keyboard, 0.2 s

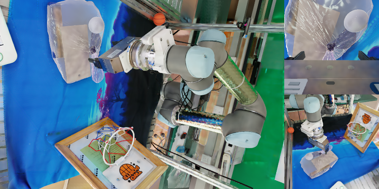R 488 558 -95, 0 100 0, 92 0 38, 115. Camera 661, 74 59 -33, 62 -78 0

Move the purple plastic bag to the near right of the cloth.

> f1 x3
